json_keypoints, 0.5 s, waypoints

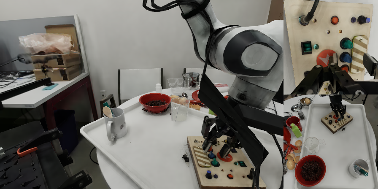R 537 -215 61, -26 23 -94, -66 66 35, 46. Camera 161 -367 399, 58 71 -38, 75 -65 -7
{"arm": {"points": [568.8, -243.3, 172.8, 558.9, -236.9, 49.0, 515.6, -193.4, 72.1]}}

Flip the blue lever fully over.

{"arm": {"points": [575.4, -247.0, 164.8, 567.2, -239.9, 40.8, 523.6, -196.4, 63.6]}}
